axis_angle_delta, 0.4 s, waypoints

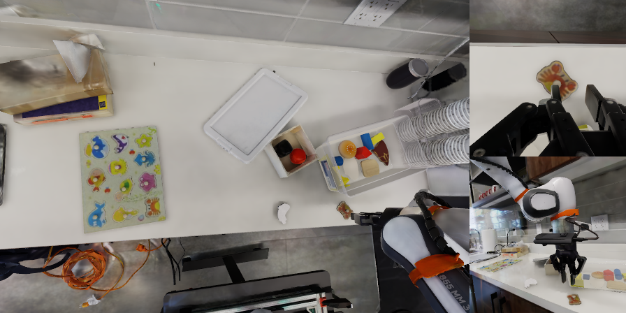R 359 -303 79, -1 2 -100, 0 100 2, 31. Camera 454 200 700, 16 -17 -97, -4 -99 17

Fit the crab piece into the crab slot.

position: 1.0 -1.1 0.3; rotation: -0.79 -0.50 0.36 1.3; gripper: 3.0
